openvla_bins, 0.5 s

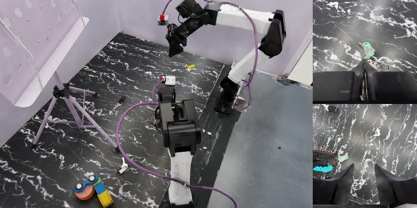R 63 -242 993, -69 39 61, 11 -78 62, 46. L 49 -25 1038, 6 -49 87, 100 4 -4, 2. Camera 844, 0 -62 -79

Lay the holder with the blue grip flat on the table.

128 128 128 128 128 128 128 128 123 133 129 128 127 0
